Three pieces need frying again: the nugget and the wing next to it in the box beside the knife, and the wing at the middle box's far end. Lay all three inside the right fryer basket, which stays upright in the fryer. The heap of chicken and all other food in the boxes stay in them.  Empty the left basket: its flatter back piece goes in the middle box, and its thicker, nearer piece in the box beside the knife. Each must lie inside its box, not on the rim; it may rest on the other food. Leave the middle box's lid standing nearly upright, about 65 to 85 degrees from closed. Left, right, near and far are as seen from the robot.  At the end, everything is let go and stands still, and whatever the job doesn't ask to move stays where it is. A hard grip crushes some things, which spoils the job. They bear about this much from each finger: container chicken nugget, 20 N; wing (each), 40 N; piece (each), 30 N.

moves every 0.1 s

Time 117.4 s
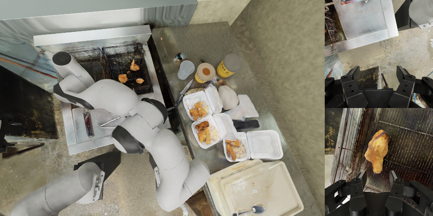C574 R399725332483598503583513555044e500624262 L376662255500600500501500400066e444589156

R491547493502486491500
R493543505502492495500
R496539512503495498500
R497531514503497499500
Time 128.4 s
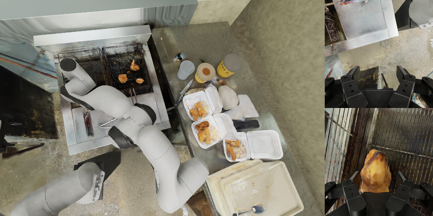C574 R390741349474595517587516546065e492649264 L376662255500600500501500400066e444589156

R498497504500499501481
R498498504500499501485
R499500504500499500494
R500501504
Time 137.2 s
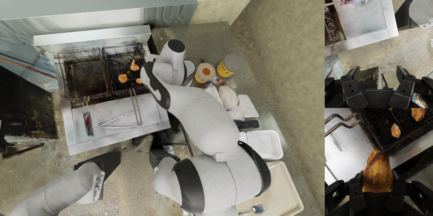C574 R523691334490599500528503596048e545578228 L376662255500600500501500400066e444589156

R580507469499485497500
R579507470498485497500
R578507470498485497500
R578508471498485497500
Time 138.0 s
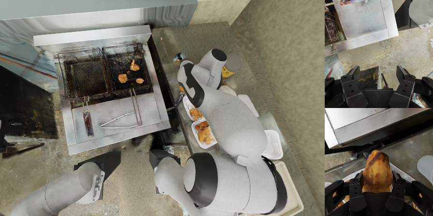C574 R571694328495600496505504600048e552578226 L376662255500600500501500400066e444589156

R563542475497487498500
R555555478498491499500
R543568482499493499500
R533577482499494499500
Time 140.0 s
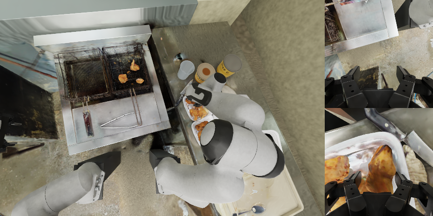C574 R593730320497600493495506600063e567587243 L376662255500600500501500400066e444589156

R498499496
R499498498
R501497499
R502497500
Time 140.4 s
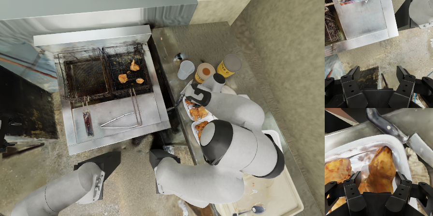C574 R592730319497600493495507600063e566587243 L376662255500600500501500400066e444589156

R503497501
R503497501
R503498502
R502498501
R502498501
R502499501
hold
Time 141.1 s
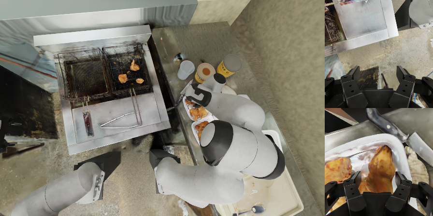C574 R592729319497600493495507600063e566587242 L376662255500600500501500400066e444589156

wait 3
R499488502
R499476502
R493458500500500501522
R486444499500500501522
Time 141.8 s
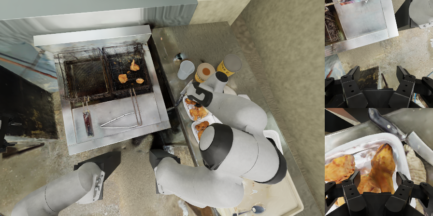C574 R593723319498600492495507600071e564585239 L376662255500600500501500400066e444589156

R472437494501500501518
R460436489501500502510
R453440484
R450445480
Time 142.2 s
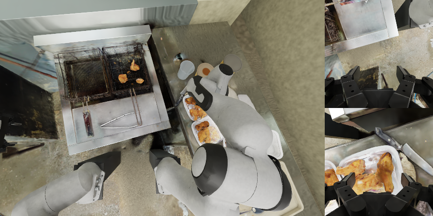C574 R587707318498600492495508600085e557579228 L376662255500600500501500400066e444589156

R456456481
R462465483
R472477487
R478485491
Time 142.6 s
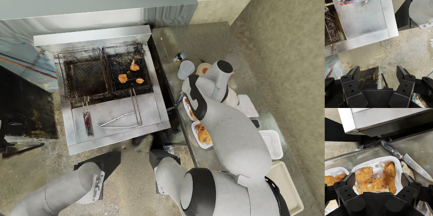C574 R577694313498600493495507600085e549576216 L376662255500600500501500400066e444589156

R483492494
R484496497
R486499499
R487500500
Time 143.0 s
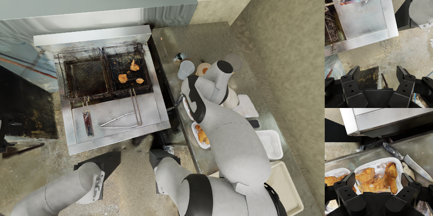C574 R576692311499600493495507600085e547575213 L376662255500600500501500400066e444589156

R488500500
R488500501
R490500501
R494500500
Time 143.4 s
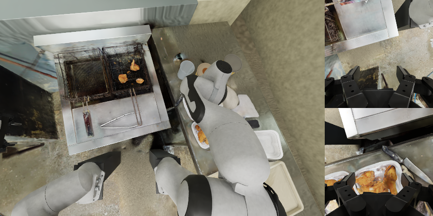C574 R573692312497600493495507600085e547575213 L376662255500600500501500400066e444589156

R497500500
hold
hold
hold
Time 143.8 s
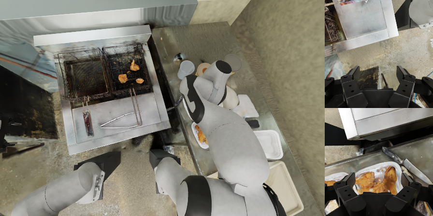C574 R572692311496600493496507600085e546575213 L376662255500600500501500400066e444589156

hold
hold
hold
hold
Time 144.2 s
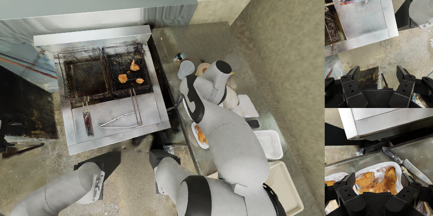C574 R572692311496600493496507600085e546575213 L376662255500600500501500400066e444589156

hold
hold
hold
hold
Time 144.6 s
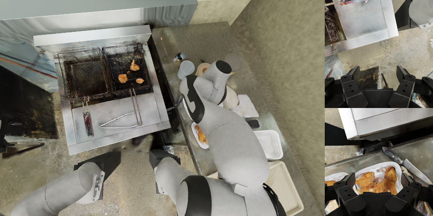C574 R572692311496600493496507600085e546575213 L376662255500600500501500400066e444589156

hold
hold
hold
hold
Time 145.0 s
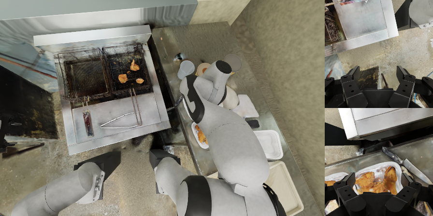C574 R572692311496600493496507600085e546575213 L376662255500600500501500400066e444589156

done
